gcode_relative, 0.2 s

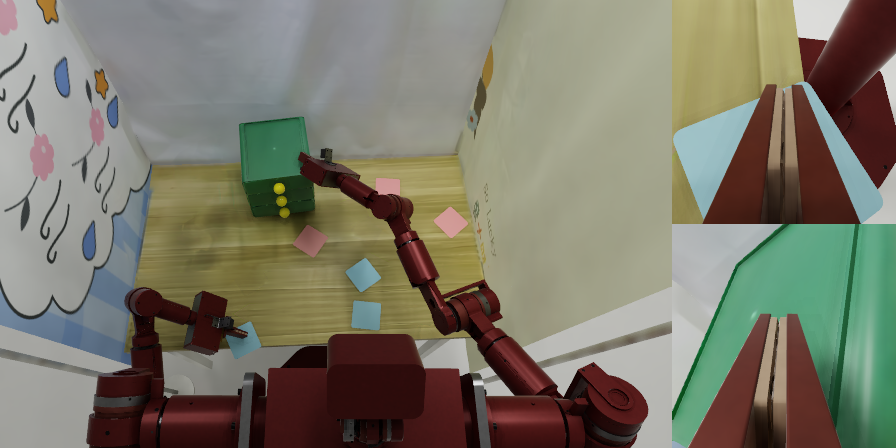R 649 123 241, 66 68 -32, 30 -63 -72, 0. L 224 287 47, -16 -75 -64, -98 4 19, 0. Camera -1 53 1313, 40 -1 -92, 0 -100 1

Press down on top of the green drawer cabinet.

T1 G91 G1 X0.7 Y1.9 Z-10.5 A0.3 B0.1 C-0.1 S0.0
